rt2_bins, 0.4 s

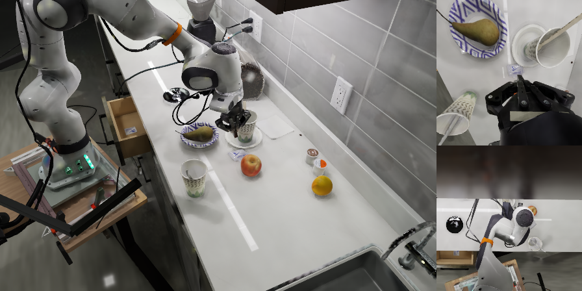R 442 -401 109, 13 -5 -99, 91 -38 14, 0. Camera -191 -1013 876, 49 54 -68, 74 -67 0

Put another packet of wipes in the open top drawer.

0 142 111 111 129 128 127 255
